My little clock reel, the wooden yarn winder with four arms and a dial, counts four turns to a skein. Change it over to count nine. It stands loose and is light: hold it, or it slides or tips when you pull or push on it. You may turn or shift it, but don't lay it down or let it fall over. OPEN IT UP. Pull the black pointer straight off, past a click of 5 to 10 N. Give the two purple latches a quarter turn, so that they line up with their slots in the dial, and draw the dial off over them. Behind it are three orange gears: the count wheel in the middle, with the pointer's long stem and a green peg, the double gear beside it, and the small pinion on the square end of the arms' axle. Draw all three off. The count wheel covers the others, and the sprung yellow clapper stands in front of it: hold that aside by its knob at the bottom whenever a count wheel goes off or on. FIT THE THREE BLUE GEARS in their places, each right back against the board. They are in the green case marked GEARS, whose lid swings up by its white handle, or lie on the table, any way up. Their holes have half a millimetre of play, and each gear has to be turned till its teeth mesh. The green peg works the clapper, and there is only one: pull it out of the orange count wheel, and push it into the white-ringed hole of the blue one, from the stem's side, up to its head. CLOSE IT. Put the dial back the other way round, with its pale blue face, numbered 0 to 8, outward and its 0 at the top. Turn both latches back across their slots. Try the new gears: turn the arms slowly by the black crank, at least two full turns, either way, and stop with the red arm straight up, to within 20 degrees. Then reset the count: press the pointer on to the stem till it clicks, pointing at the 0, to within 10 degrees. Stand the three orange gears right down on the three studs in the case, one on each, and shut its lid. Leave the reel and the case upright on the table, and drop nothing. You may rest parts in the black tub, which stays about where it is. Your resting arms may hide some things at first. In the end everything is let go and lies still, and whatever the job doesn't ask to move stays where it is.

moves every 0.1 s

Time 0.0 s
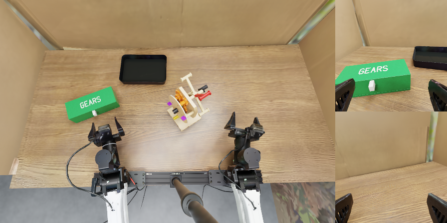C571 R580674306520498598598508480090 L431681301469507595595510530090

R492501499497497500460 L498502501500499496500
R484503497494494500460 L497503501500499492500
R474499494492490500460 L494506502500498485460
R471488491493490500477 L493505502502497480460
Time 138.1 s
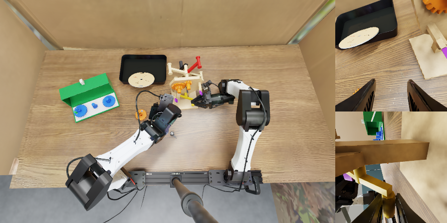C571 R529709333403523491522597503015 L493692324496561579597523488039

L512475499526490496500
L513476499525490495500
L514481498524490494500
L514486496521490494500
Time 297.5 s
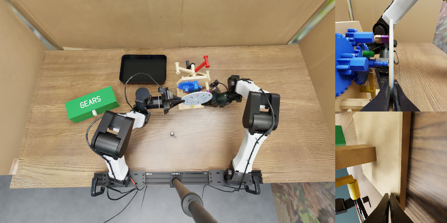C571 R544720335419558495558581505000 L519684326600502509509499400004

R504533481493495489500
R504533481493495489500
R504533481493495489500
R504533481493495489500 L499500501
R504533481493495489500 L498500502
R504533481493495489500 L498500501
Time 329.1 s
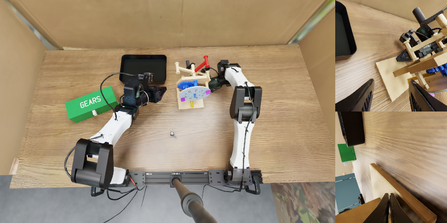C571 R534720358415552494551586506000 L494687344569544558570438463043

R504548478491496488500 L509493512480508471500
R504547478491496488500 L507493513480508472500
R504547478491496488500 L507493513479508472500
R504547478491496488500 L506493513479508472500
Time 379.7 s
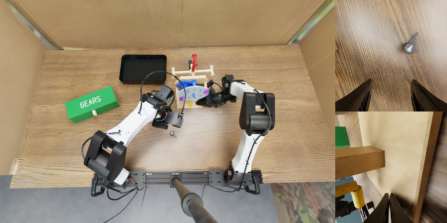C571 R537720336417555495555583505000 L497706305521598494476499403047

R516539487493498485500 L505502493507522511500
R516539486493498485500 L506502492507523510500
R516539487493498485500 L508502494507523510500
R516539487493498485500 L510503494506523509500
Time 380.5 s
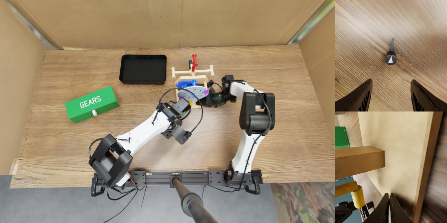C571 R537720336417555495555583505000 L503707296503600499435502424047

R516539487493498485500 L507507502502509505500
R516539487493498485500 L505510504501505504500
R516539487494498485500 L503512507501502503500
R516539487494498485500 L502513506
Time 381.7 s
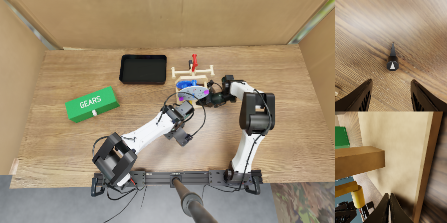C571 R537720336417555495555583505000 L504710296500600501429501430047

R516539487493498485500 L499509502
R516539487493498485500 L499505502
R516539487494498485500 L500501502
R516539487494498485500
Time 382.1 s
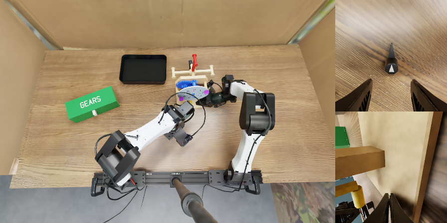C571 R537720336417555495555583505000 L504712296498600500429499430047

R516539487493498485500
R516539486493498485500 L501508501501501500500
R516539487493498485500 L503514500
R516539487493498485500 L500515497499502501500
R516539487494498485500 L498515494498502502500
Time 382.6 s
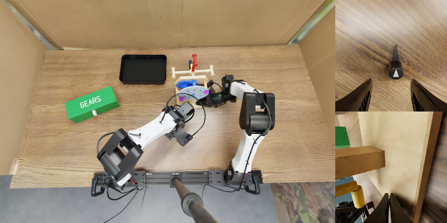C571 R537720336417555495555583505000 L505716297499600501429500430047

R516539487494498485500 L499513495
R516539487493498485500 L499512495
R516539486493498485500 L499511495
R516539487493498485500 L499508495
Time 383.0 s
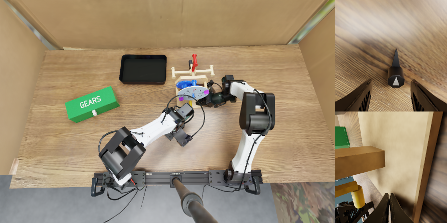C571 R537720336417555495555583505000 L505719297499600501429500430047

R516539487493498485500 L499508495
R516539487494498485500 L499508496
R516539487494498485500 L500510496
R516539487493498485500 L499508496
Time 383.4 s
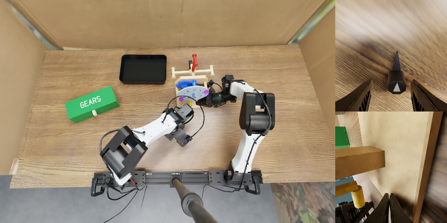C571 R537720336417555495555583505000 L505721297499600501429500430047

R516539486493498485500 L499506495
R516539487493498485500 L499503495
R516539487494498485500 L499502496
R516539487494498485500 L499502496
R516539487493498485500 L500502496
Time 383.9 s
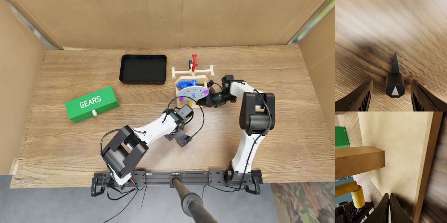C571 R537720336417555495555583505000 L505722296499600501429499430047

R516539486493498485500 L500501497
R516539487493498485500 L500501498
R516539487493498485500
R516539487494498485500 L500500499500501500492
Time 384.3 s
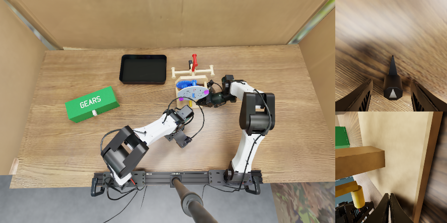C571 R537720336417555495555583505000 L505722296498600500428499431045

R516539487494498485500 L500500500500501500492
R516539487493498485500 L500500500500500500484
R516539486493498485500 L500500500500500500484
R516539487493498485500 L500500500500500500484
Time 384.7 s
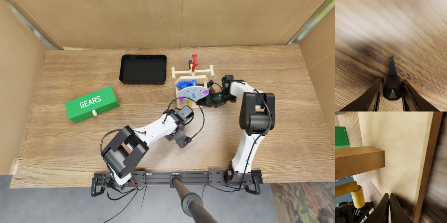C571 R537720336417555495555583505000 L505722296498600500427499431024

R516539487493498485500 L500500500500500500484
R516539487494498485500 L500500500500500500486
R516539487494498485500 L500500500500500500488
R516539487493498485500 L500500500500500500492
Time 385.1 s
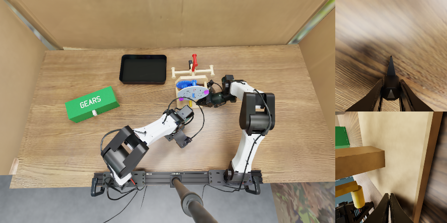C571 R537720336417555495555583505000 L505722296498600500427499431020

R516539486493498485500 L500500500500500500492
R516539487493498485500 L500500500500500500492
R516539487493498485500
R516539487494498485500
R516539487494498485500
R516539487493498485500
R516539486493498485500
R516539487493498485500
R516539487493498485500
R516539487494498485500 L504491504502500498490
R516539487494498485500 L509482508504500496490
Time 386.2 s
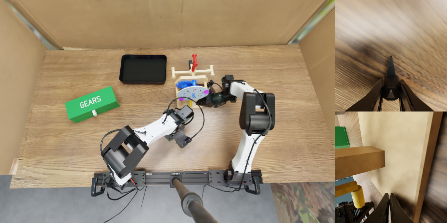C571 R537720336417555495555583505000 L505722296498600500427499431020

R516539487493498485500 L510474509507498495490
R516539486493498485500 L512467510510496494490
R516539487493498485500 L514461512516492493490
R516539487493498485500 L515460513520489492490
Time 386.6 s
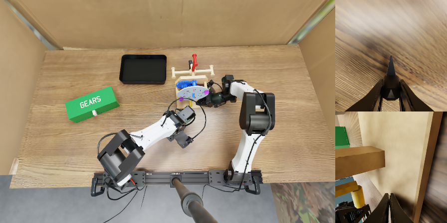C571 R537720336417555495555583505000 L507717296501600508429506430020

R516539487494498485500 L509464509520485493490
R516539487494498485500 L500471504519483495490
R516539487493498485500 L498476504519481495490
R516539486493498485500 L502477508520481492490
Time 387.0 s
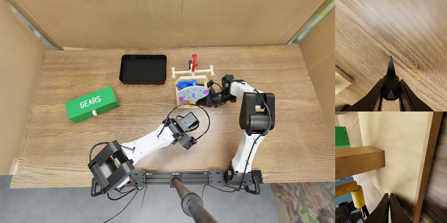C571 R537720336417555495555583505000 L510711296504596527438524425020

R516539487493498485500 L505476510521481489490
R516539487493498485500 L504476510521480488490
R516539487494498485500 L503476510520480486490
R516539487494498485500 L503477511519480485490
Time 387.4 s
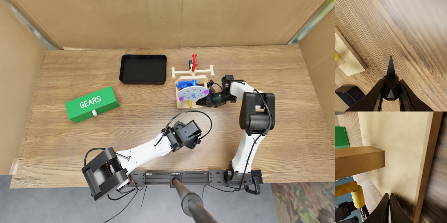C571 R537720336417555495555583505000 L513707298510588546453545424020

R516539487493498485500 L502477511519480484490
R516539486493498485500 L503477510518481484490
R516539487493498485500 L502477510517481483490
R516539487493498485500 L502476511517481481490
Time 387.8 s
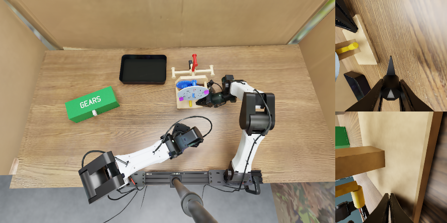C571 R537720336417555495555583505000 L516704300514577562473563428020

R516539487494498485500 L502476510516481480490
R516539487494498485500 L501477510516481480490
R516539487493498485500 L501477510515481479490
R516539486493498485500 L501477509515482479490
